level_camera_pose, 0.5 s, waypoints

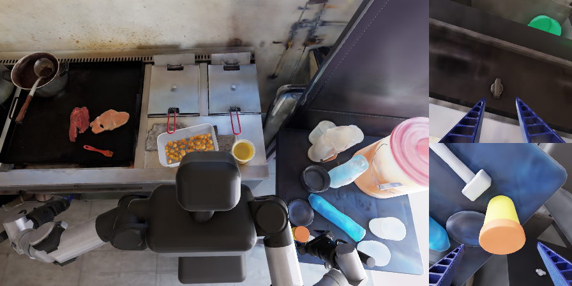R 433 1152 -44, -12 97 23, -90 0 -44, 102. L -730 1151 141, 6 85 53, -95 21 -24, 45. Camera 1279, 0 94 35, 100 0 0
R608788239488597523410500456102 L318788285506585553405521476045

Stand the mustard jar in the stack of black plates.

R606800243488596523410500456103 L318788285505584553405521476045
